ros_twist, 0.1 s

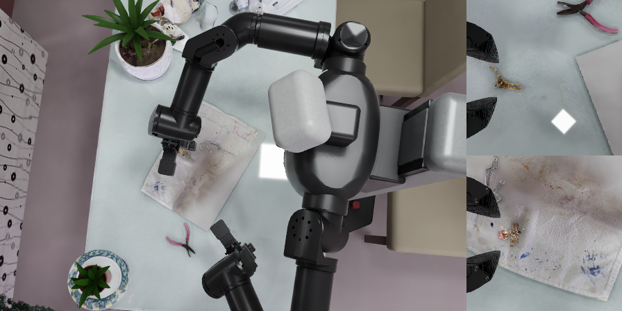R 424 11 57, 1 1 -100, 100 -3 1, 48. L 162 340 51, 1 0 -100, -70 -72 -1, 50. Camera 201 245 1535, 3 -16 -99, -98 -17 0

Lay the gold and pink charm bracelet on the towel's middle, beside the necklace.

right_twist: {linear: {x: 0.020, y: -0.021, z: -0.087}, angular: {x: 0.02, y: -0.06, z: -0.03}}
right_gripper: {position: 0.050}
left_twist: {linear: {x: -0.003, y: 0.016, z: -0.107}, angular: {x: 0.05, y: -0.02, z: -0.39}}
left_gripper: {position: 0.050}
